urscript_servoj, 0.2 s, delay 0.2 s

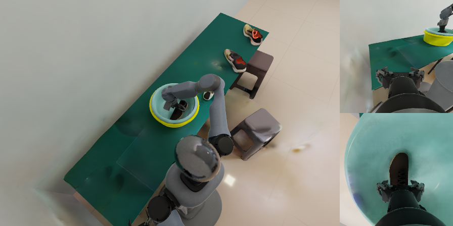R joints -133 -48 66 84 17 -15 -64, 453 -393 45, -14 -29 -95, 94 27 -22, 101. L joints 161 -85 -71 -131 -33 -18 37, 92 334 124, 78 -21 -59, -27 -96 -1, 103. Camera -35 185 1388, 34 -33 -88, -69 -72 0
servoj([-2.3182, -0.8447, 1.1604, 1.4658, 0.2942, -0.2598, -1.1179]) # right
rq_move(5) # right
servoj([2.8074, -1.4770, -1.2451, -2.2882, -0.5686, -0.3149, 0.6400]) # left
rq_move(0) # left

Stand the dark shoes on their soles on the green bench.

servoj([-2.3205, -0.8445, 1.1615, 1.4638, 0.2930, -0.2571, -1.1180]) # right
rq_move(146) # right
